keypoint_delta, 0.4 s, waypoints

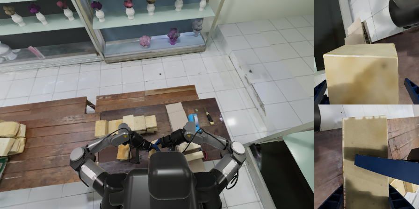R -8 988 165, -72 65 -24, -69 -70 17, 48. L -28 992 131, 65 68 -34, -70 71 9, 101. Camera 1259, -1 89 45, 100 1 0

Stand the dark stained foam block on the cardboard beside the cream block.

R500500500470470507530531492 L467466517498504500504497499
